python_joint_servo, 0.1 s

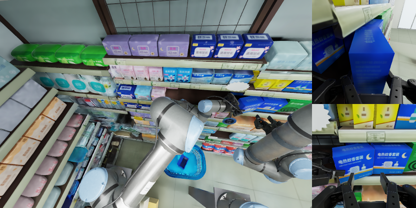R joints -104 -134 -145 78 103 -6, 479 -501 93, 94 0 -35, 0 -100 0, 56. L joints -124 -155 -76 24 58 14, 574 -417 44, 33 -87 -37, -93 -36 0, 63. Camera 68 1 765, 53 18 -83, 19 -98 -10
right.servo_j([-1.813, -2.340, -2.530, 1.363, 1.800, -0.102])
right.gripper.move(0.056)
left.servo_j([-2.165, -2.702, -1.318, 0.427, 1.013, 0.239])
left.gripper.move(0.063)

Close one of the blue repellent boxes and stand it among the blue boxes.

right.servo_j([-1.805, -2.348, -2.527, 1.368, 1.793, -0.099])
left.servo_j([-2.162, -2.705, -1.312, 0.422, 1.011, 0.240])
left.gripper.move(0.023)
